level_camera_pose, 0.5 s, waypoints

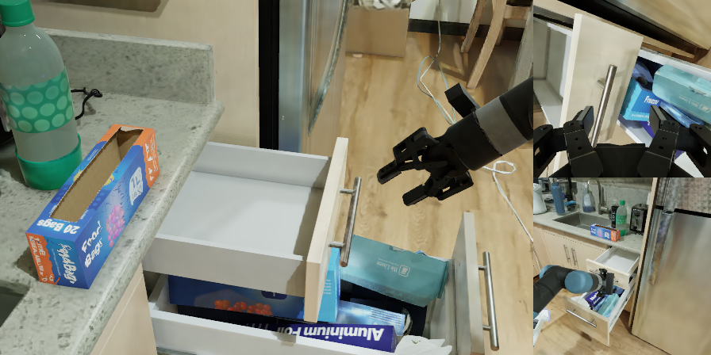R 205 573 740, -73 68 7, 68 72 13, 62. Camera 511, 0 60 80, 100 0 0
R551643435427568507568572513062

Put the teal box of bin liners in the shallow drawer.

R572648445444582487539539583068
